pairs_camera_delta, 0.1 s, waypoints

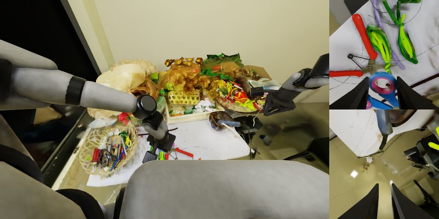R 472 15 484, -1 70 72, 46 -63 62, 16. L -13 174 480, 0 68 73, -91 -31 28, 36. Base. Camera 574, 0 -69 -72

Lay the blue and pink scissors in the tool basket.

R: position x=-1 y=+0 z=+1 rotation rx=+0.4 ry=-0.5 rz=-0.5 grip=+1 | L: position x=-24 y=+4 z=-4 rotation rx=+0.0 ry=-1.6 rz=-2.0 grip=-36 | base forward=+0 left=+0 turn_left=+0.0
